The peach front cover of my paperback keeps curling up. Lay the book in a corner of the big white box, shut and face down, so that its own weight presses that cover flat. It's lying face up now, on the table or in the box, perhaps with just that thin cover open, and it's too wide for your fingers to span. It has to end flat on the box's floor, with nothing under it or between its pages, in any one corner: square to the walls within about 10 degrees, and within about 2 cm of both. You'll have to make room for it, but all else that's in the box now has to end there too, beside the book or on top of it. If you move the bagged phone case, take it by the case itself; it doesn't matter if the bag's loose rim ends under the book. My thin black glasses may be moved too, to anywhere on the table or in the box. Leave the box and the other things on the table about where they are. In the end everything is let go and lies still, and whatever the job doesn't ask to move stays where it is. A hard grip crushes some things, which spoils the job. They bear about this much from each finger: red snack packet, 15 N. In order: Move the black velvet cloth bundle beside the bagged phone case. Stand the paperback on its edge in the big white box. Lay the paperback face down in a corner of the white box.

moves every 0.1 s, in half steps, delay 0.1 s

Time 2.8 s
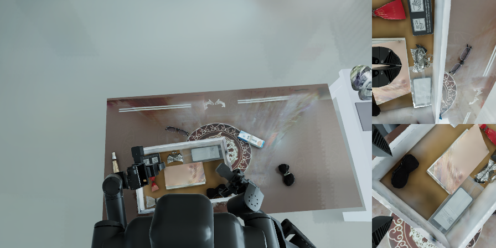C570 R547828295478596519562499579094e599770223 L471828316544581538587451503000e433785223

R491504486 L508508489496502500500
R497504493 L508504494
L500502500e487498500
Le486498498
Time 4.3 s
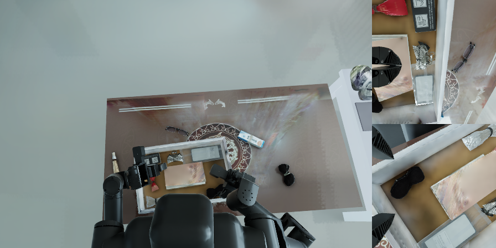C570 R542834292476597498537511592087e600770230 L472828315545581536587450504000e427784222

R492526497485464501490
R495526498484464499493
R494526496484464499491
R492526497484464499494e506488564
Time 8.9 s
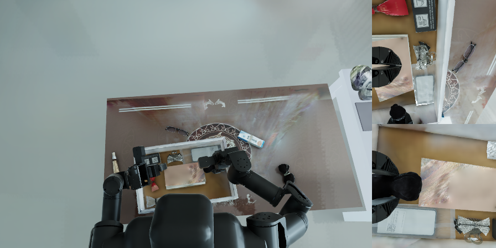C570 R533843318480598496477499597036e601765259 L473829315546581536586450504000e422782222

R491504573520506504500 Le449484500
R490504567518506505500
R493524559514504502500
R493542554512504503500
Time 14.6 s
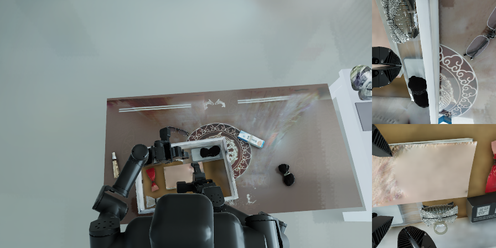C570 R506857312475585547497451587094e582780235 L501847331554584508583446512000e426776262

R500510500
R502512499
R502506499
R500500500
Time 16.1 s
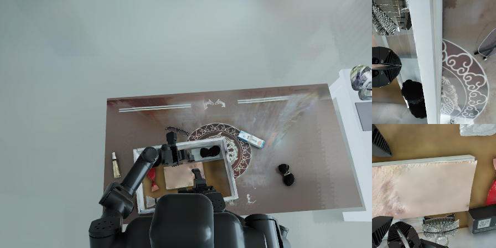C570 R507862305475584547498450587094e583779230 L508860330554584508583445513000e431776265

R497516512 L501512497
R498508519 L503510492
R499498521 L504502489
R499494516 L506500490
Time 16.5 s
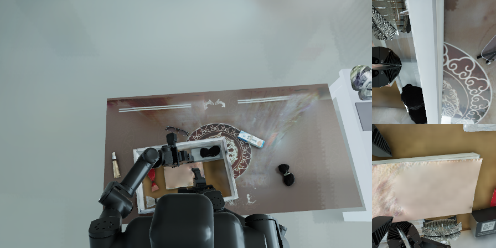C570 R507864308475584547498450587094e582780232 L508862329553584508583446513000e431775266

R499494512 L505500493
R498492514 L506500488e489498501
R498488519 L508502485e487498500
R497486521 L509502482
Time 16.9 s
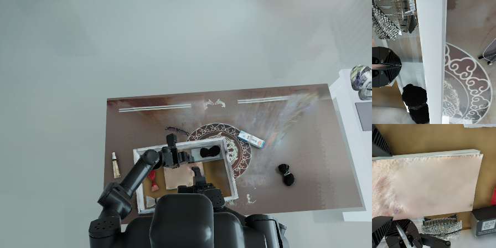C570 R507864308475585546497452588095e582780233 L508862328553584510583446514000e430775265

R497486521 L509502482
R499486521 L509502482
R498486519 L509502482
R498486519 L509502482
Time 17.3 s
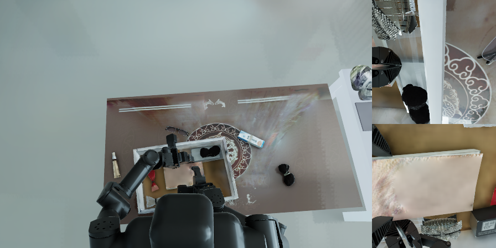C570 R507864309475586545497453588095e582780233 L508862328553584510583446513000e429775265

R498486519 L509502482
R498486519 L509502482
R498486519 L509502482
R498486519 L509504482
R500480522510502502500 L514502478
R502472528516504501500 L518500473
R501458526521506503500 L518500473
R500446527527506505500 L517502474496506497500
R499442525524504504500 L514506473496506497500
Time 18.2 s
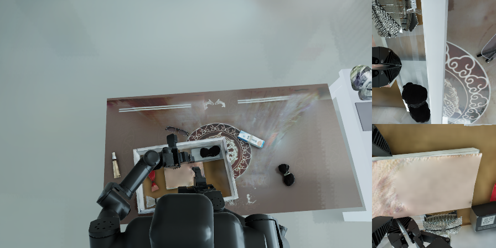C570 R507862308476582551499447585095e582780231 L508861329553584511583446513000e429776264

R499442525520502504500 L513508472496506497500
R497442526514502502500 L512508470496506500500
R497444526510502502500 L512510470496504500500e493496503
R496446529508500503500 L514510469495504498500e493496503
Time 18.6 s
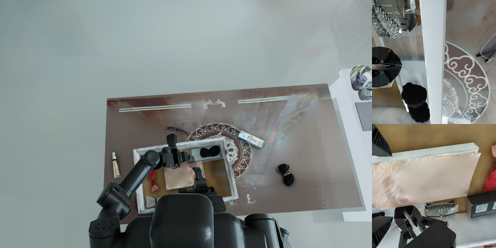C570 R508855308476579556501442581095e584779228 L508862329553584512583446514000e428775265

R499448531510500502500 L512510470496508497500
R500450533510502502500 L514508473496506497500
R500454533509502500500 L513508472496506497500
R501458535509500500500 L515506471495506498500
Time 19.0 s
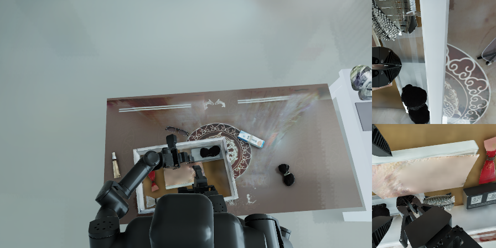C570 R507848310475578557501441581095e586778229 L508862328553584512583446514000e427775265

R501460535507500501500 L513506472496506500500
R501460539507502501500 L516504473496506500500
R502462541509502500500 L516504473496506497500
R501466544509502500500 L517502474496506497500e496496506
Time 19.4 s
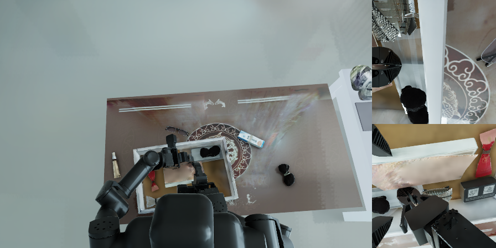C570 R507843313474578557501441581095e586778231 L507863329552584512583447514000e427774266

R502468546506502499500 L517502474496506497500e497494508
R502472546506502499500 L517502474496508497500
R502476546509502500500 L517500474494508496500
R500486547497500499500 L512500479494508496500
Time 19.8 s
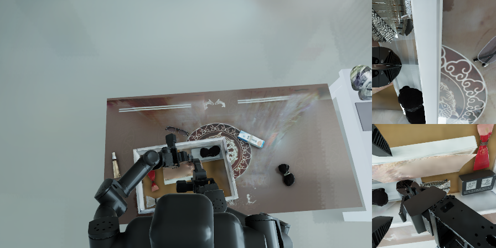C570 R506840317474578557501441581095e586778234 L507863330552584512583446514000e426773267

R500500500500500500500 L500500500500500500500
R500500500500500500500 L500500500500500500500
R499502503
R498496505
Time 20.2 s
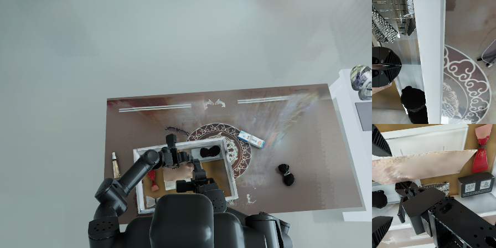C570 R505840316474580554500444583095e585778235 L507863329553584510583446513000e426773268

L503498501
hold
hold
hold
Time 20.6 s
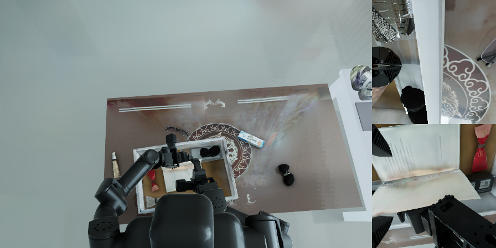C570 R505840316473580554500444583095e585778236 L507863329553584510583446513000e426773268

R505486497488498497500 L502492490499504498500
R512472492474496492500 L501488479
R509472496472494493500 L496490473
R505482496471492496500 L492494469
R507504486471494496500 L488498470
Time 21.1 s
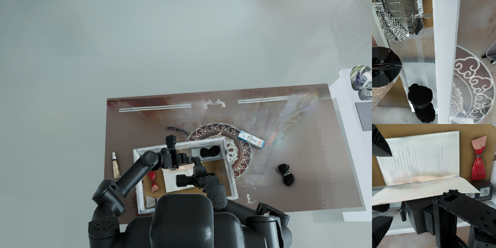C570 R507837313475590537495461592095e586778243 L507860325554584509583445512000e423774265

R507516483476496496500 L485500474
R507532463483496497500 L490502485
R502540453490498498500 L496502491
R502542448493498499500 L500502496
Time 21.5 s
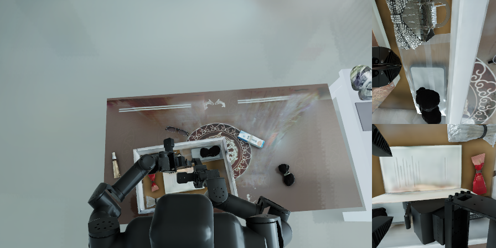C570 R508840308476595522491475596095e586777247 L505860322554584509583445512000e420774262

R495550453493498499500 L500502496
R492560460493498499500 L500502496
R492554464493498499500 L500502496
R491550477 L500502496
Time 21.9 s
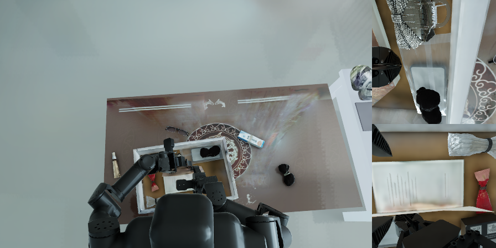C570 R507851300477596518490480597095e585778242 L505860322554584509583445512000e420774262

R489548490
R490544494
R494536496
R496524497
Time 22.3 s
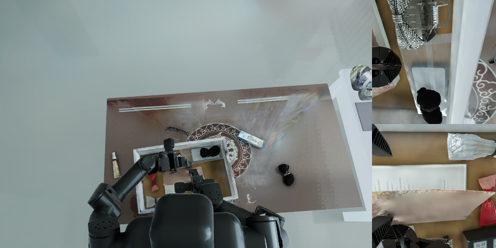C570 R504859298477596516490481598094e582780240 L505860321554584509583445512000e420774262

R498518496
R497518499
R497518499
R497516499
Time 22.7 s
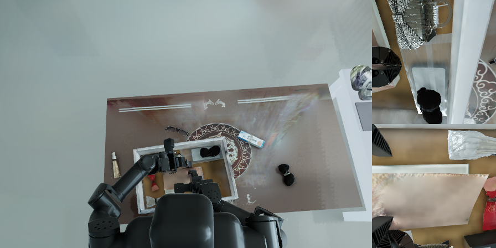C570 R504863298477596516490481598094e580780240 L505860321554584509583445512000e420774262

R497516499
R497516499
R499514498
R499508498
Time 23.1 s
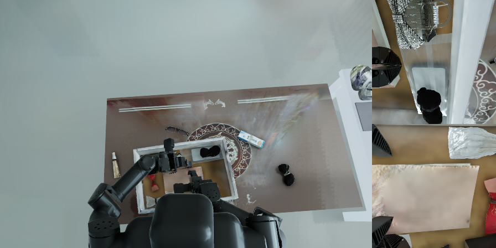C570 R503866298477596516490481598094e579781240 L505860321554584509583445512000e420774262

hold
hold
hold
R505498511513504505500 L502500499498502501500
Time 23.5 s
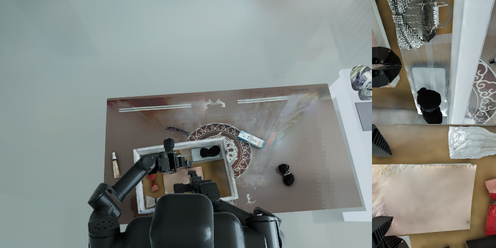C570 R503867298477596516490481598094e579781239 L505860321554584509583445512000e420774262

R510494522528508509500
R514490520528508507500 L505500497
R509486523523506507500 L506500495
R504484527513502505500 L508500489
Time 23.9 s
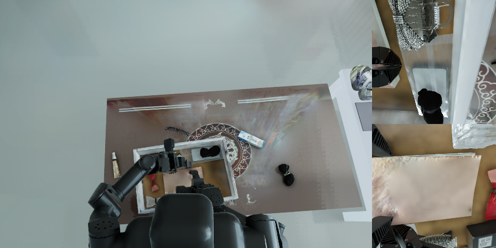C570 R504866301473591533496465593095e581780234 L505861321553584508583446512000e420774262

R503482530507502501500 L510500484
R503468530507502501500 L509502482
R502456528510502502500 L509502482
R501450526512502501500 L508504480
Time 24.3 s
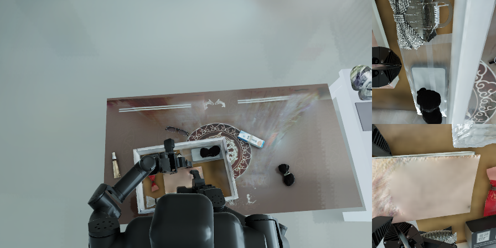C570 R505864302472590535496463593095e582780232 L505860322553584510583446512000e420775261

R500448522512502501500 L508506479
R498448523512502503500 L508508479
R499450525512502503500 L509508478
R501452526512502501500 L511506477
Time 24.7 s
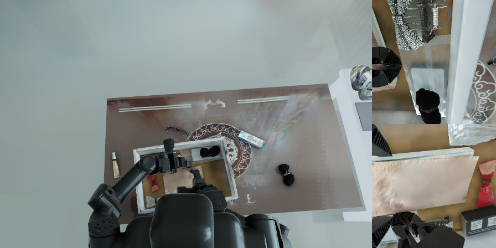C570 R505856302472588538497460591095e585779231 L504861322553584511583446512000e420775261

R501454526512504501500 L514504478496504497500
R501460526512504501500 L514506478496504497500
R502464523511502499500 L514506478496504497500
R501468526509502500500 L512508479496506497500
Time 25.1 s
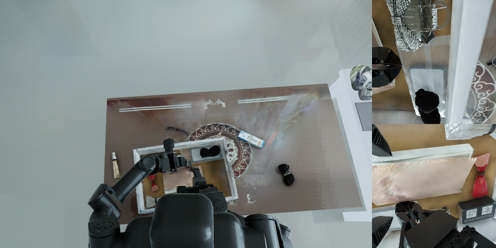C570 R505850304472586542499456590095e586778231 L504861322553584511583446512000e420775261

R501472526509502500500 L511508481495504498500
R502474528509502500500 L509508482496504500500
R502476528507502501500 L507508483
R502476528507502501500 L507510483
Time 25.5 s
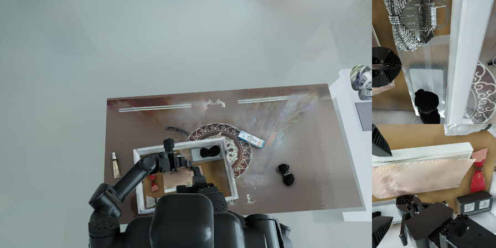C570 R505847306472585544499454589095e586778231 L505862322554584511583445513000e420775262

R502476528509502500500 L507510483
R504480527509502500500 L506508484
R504484522506502499500 L507508483
R505488520 L507508481
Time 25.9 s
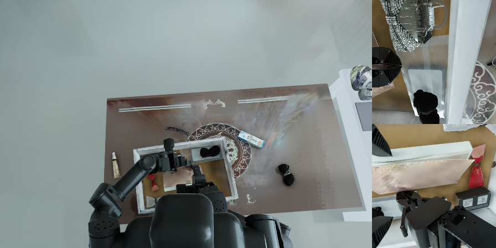C570 R504845307471584546499452588095e586778232 L505862323554584510583445512000e421775262

R504490518 L507506481
R505492515 L507506481
R505492515 L507506481
R505492515 L507506481
R505492515 L507506481
R505492515 L507506481
R503484525506502499500 L507508483
R503478534507502501500 L507508486
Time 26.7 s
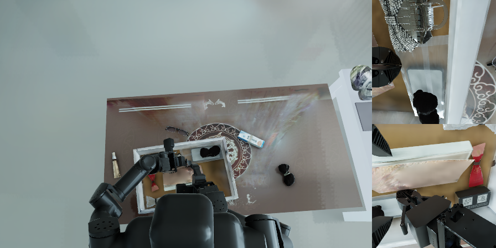C570 R504844308471584546499452588095e586778232 L505862323554584510583445512000e421774263

R501474539507502501500 L506510488
R502474541509504500500 L506510488
R503476543509504500500 L506512488
R504482540508504498500 L506512488
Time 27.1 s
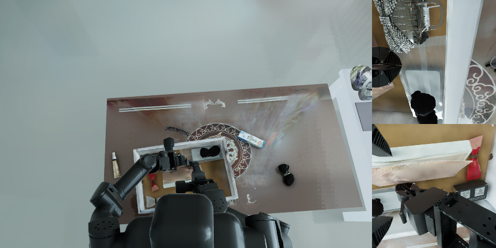C570 R503840311471583548500450587095e585779234 L505863324554584510583445512000e422774263

R500500500500500500500 L500500500500500500500
R500500500 L500500500
R501498506 L500498504
R499498503 L501498506
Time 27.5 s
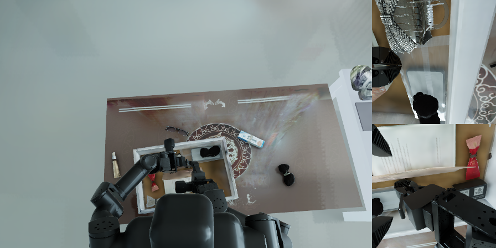C570 R503840311471583548500450587095e585779234 L505864323554584509583445512000e422774263

L501498506
L500498504
R509498496487498495500 L498488505498502501500
R520500490472494491500 L498476505
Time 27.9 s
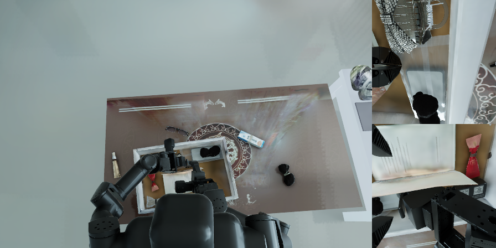C570 R503840311471584546500452588094e585779235 L505864322554584509583445512000e422774263

R521502488471492494500 L498478505
R521510479471494496500 L498486501
R514522460474494497500 L498494496
R509528449479494497500 L500496500
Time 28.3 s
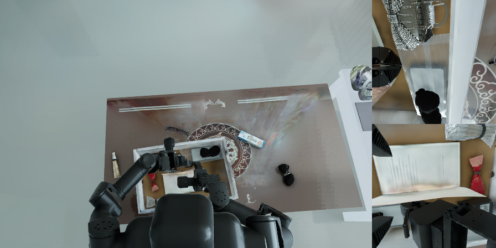C570 R507842306473593525494472596094e587778241 L505861322554584508583446512000e421774263

R500548449483494497500
R490562456488496497500 L500498504
R490548469492498497500 L500498504
R487550482
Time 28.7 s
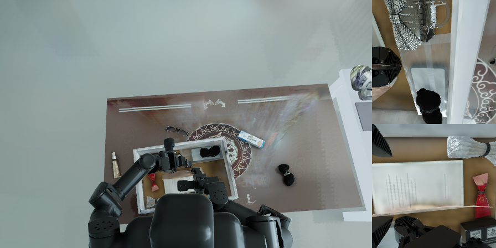C570 R507851298474596514490483598094e586778240 L505861322554584508583446512000e421774263

R483562493
R489548492
R494538496
R491540500
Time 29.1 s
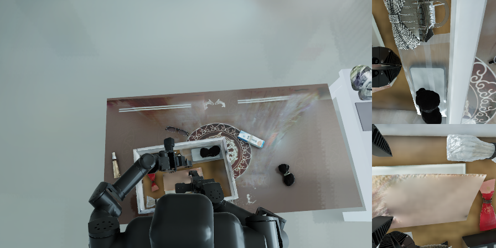C570 R504861296474596513490484598094e582780239 L505861322554584508583446512000e421774263

R497528499
R508512503510504502495
R512504507520506504495
R514502498519504502490
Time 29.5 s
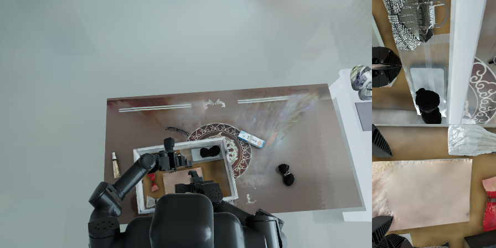C570 R504866297474595519492478597093e581780237 L505861322554584508583446512000e421774263

R511494499519504502492
R506494504517504503494 L501500497
R505498506512504503500 L502500495
R503498510510502502500 L500500496
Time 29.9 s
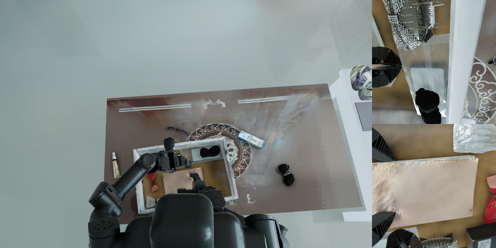C570 R505865298473591532495466594084e583779231 L505861322554584508583445512000e421774263

R502496513510502502500
R501494517507502501500 L500500496
R501494515 L501500493
R501494520 L500502491
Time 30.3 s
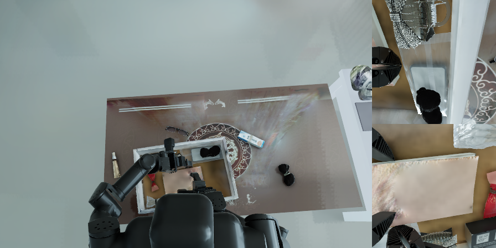C570 R505865300472589536497461592084e583779230 L505861322554584508583445512000e421774263

R501494515 L499502494
R500492518 L503504488
R500490522 L505504482
R499488525 L506504480
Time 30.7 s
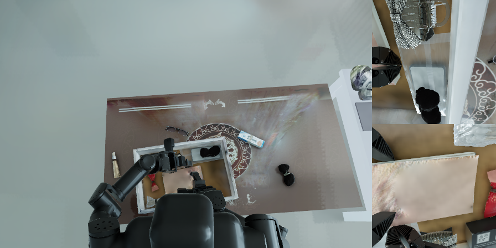C570 R505865300472589535496462592084e583779231 L505860322554584510583445512000e420774262

R500488522 L504506480
R501490521 L504506480
R501490521 L504508480
R501490521 L504508480
R501490521 L504506480
R501490520 L504506480
R501490520 L504506480
R501488520 L504506480
R500488522 L505510478
R500486524 L505512473
R500484527 L506512471
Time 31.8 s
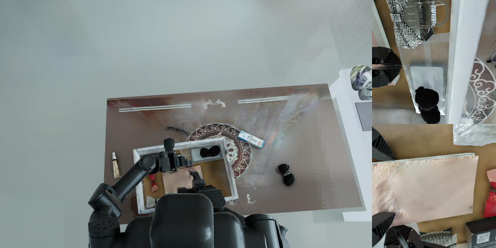C570 R505865301472590535496463593085e582780231 L505860322554584511583445512000e420775262

R500480527 L507510468496504500500
R501470526507502501500 L507512468496504500500
R500458524512502501500 L507512468496506500500
R502454523512504501500 L506512466496506500500
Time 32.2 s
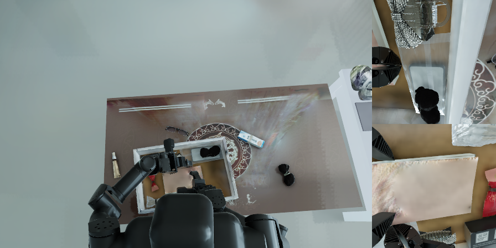C570 R505863301472590534496463593085e583779231 L505860322554583511583445513000e420775261

R502458523512504501500 L506512466496506500500
R502464523512502501500 L506514466496506500500
R501468521510502502500 L506514466494506501500
R501470521509502500500 L506514466494504501500
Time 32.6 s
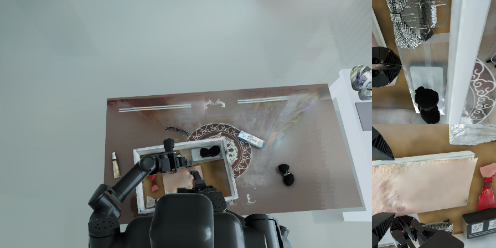C570 R505858301472589537497460592086e584779230 L505860322554583512582445512000e420775261

R501470521509502500500 L508514465494506501500
R501472521507502501500 L508512465496506500500
R501472521507502501500 L508512465496506500500
R503478521507502501500 L508512465496506500500
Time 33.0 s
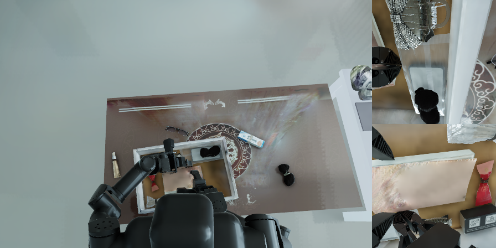C570 R505854301472588539498459591086e585779230 L505861322554583511583445513000e420775261

R503484521507502501500 L508512465496506500500
R503488521507502501500 L508512465494506501500
R503488521506502499500 L509512467494506501500
R503488521506502499500 L509512467496506500500
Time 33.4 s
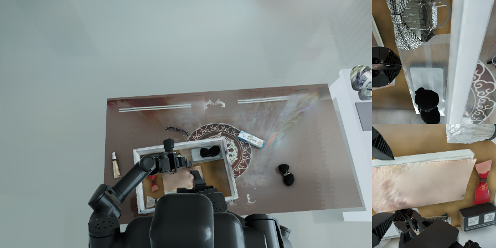C570 R505854301472588539498459591086e585778230 L505861322554583511583445513000e420775261

R503488521507502501500 L509512467496506500500
R501488521507502501500 L509510467496506500500
R503488521506502499500 L509510467496504500500
R503488521 L507510468496504500500
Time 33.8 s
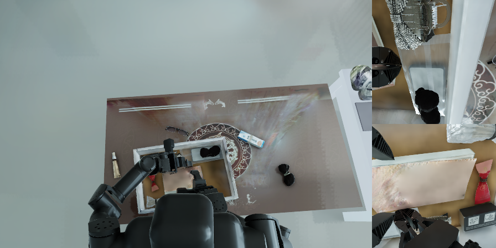C570 R505854301472588539498458591086e585778230 L505861322554583511583445513000e420775261

R501488521 L509510467496506500500
R501488521505500502500 L507510468496506500500
R501488521507500501500 L507510468496506500500
R501486521507502501500 L507510468494506501500
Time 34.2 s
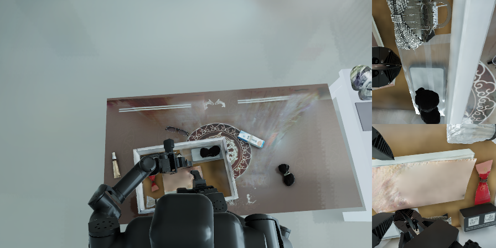C570 R505854301472588539498459591086e585778230 L505861322554583512583445513000e420775261

R501486521506502499500 L507510468494506501500
R501486521506502499500 L507510468496506500500
R501488521507502501500 L507510468496506500500
R501488521507502501500 L507512468496506500500
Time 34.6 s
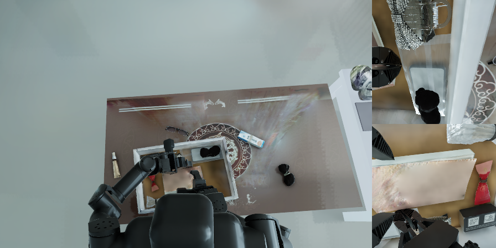C570 R505854301472588539497459591086e585778230 L505861322554584511583445513000e420775261

R502488523507502501500 L507510468496506500500
R502488523506502499500 L507510468496506500500
R504488522506502499500 L507510468496506500500
R503480525507502501500 L507512468496506500500
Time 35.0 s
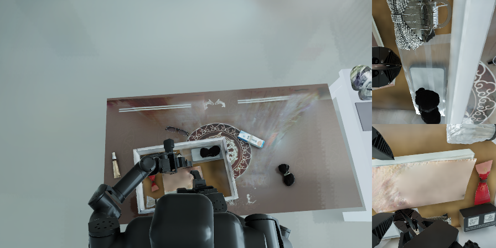C570 R505854301472588539498459591086e585778230 L505861322554583511583445513000e420775261

R502470528507502501500 L508514465496506500500
R503466530509502500500 L508516465496504500500
R503468530509502500500 L507516463494504501500
R502470528509502500507 L507516463494506501500
